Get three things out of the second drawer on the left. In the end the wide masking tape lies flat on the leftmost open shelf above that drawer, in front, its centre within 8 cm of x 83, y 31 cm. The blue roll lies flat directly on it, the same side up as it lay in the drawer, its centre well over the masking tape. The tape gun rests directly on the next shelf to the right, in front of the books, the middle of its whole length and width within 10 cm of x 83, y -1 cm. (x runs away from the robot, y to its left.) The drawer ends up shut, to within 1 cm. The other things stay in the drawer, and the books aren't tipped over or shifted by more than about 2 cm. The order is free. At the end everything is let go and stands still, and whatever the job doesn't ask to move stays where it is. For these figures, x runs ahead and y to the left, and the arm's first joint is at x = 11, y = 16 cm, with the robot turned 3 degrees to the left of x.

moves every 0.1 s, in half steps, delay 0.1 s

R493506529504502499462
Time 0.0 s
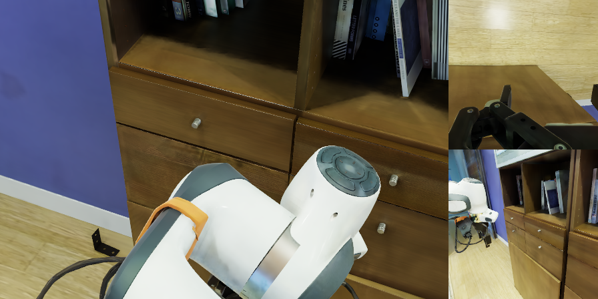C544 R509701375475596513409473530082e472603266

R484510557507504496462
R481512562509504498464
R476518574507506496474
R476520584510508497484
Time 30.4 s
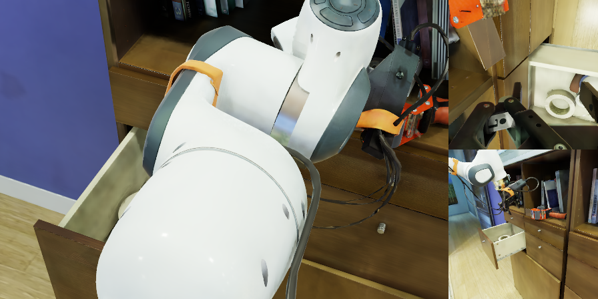C544 R531666427501591542464540416062e485595290

R414538490505506509488
R431528492505506509500
R432534502500506513500
R434538510498506517500
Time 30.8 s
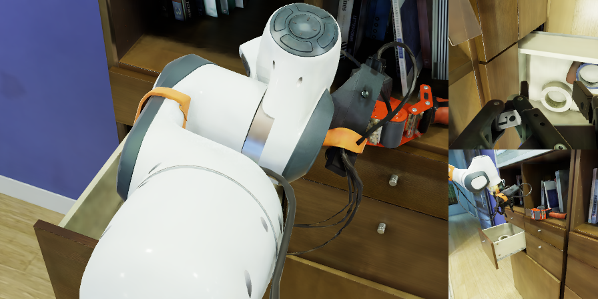C544 R520672427500590543462540416048e484596287

R427546521497506521500
R442538521498506517500
R444544530494506518500
R445548537492506519500
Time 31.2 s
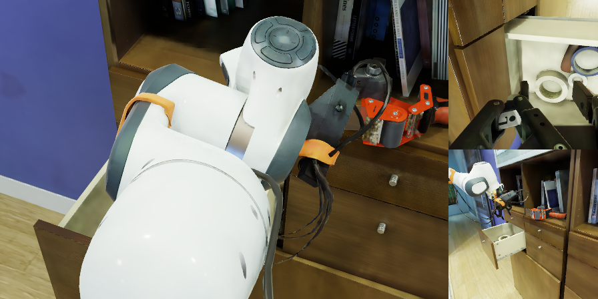C544 R511678429494591542459536416048e484595290

R440554547491506523500
R453542544492506519500
R453542546493506516500
R448542547491506518500
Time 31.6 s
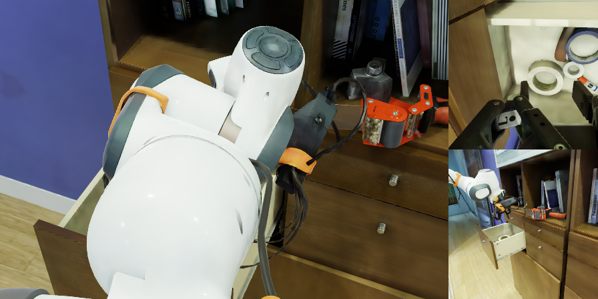C544 R503687433487592538456529415048e485595297

R438548548492506519500
R451536541493506516500
R446538539494506515500
R442540537497506515500
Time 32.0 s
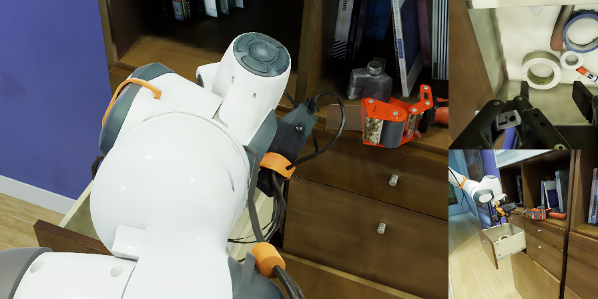C544 R496693437482592534454523414048e485595305

R430544537497506515500
R443534531497504513500
R443538531497502513500
R439540532499504514500
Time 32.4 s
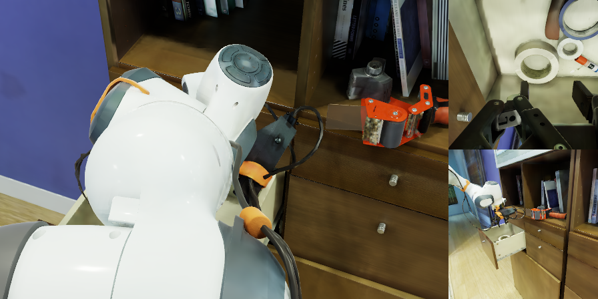C544 R487701440477592532451518415048e484595312

R433548535499504514500
R444538530499502511500
R444542533498502510500
R442544537497502513500
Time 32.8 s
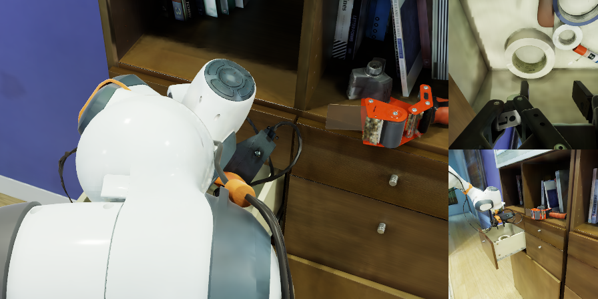C544 R477709443472591531449513415048e482597319

R435550540497502515500
R450540536499502511500
R449546539499502511500
R448550540497502513500
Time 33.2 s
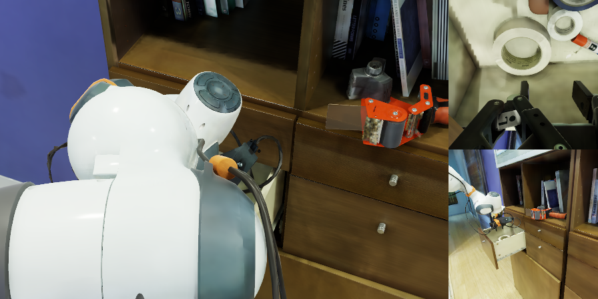C544 R469717445467590529447508415048e480599327

R443554541497502513500
R452546539498502510500
R460544536499502508500
R468538534501502507500
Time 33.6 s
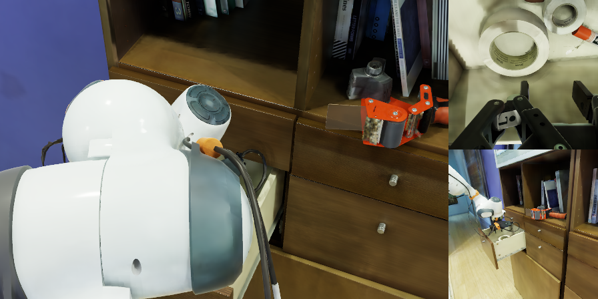C544 R462725448462589527446503416048e478602335

R474532529501502507500
R479528528501502507500
R482522525
R485516525
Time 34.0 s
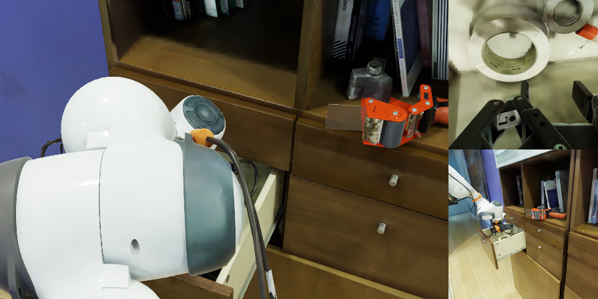C544 R459731450460588526446501416048e477605340

R487512521
R487510521
R488508520501500504500
R488508520
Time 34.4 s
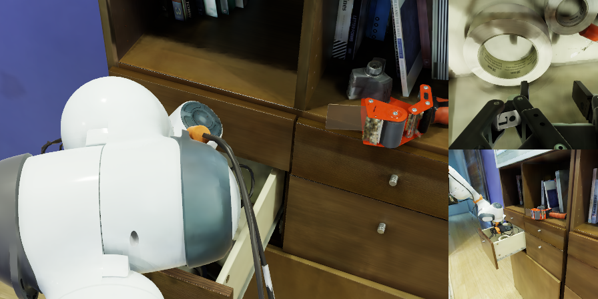C544 R458735451460588526446500416048e476606343

R491504520
R491500518
R493494516
R494492515
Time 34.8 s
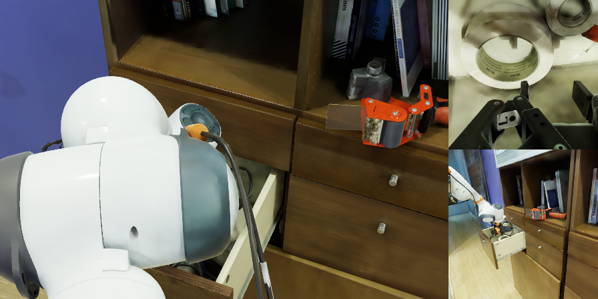C544 R457737452460588525446499416048e476607345

R494490515
R496490514
R496492511
R495496507
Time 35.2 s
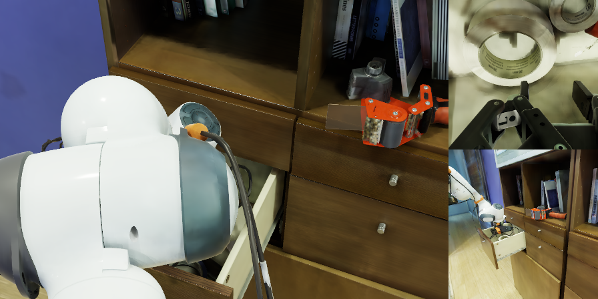C544 R457736453459587526446500416048e476608345

hold
hold
hold
hold
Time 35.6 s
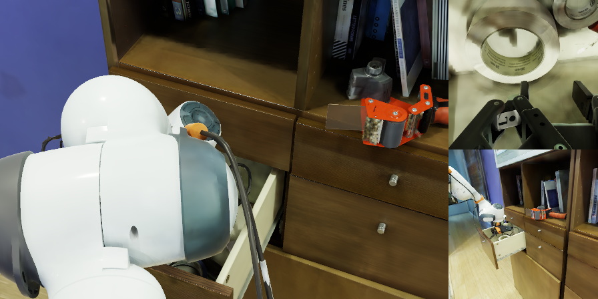C544 R456736454459587527446500416048e476608346

hold
hold
hold
hold
hold
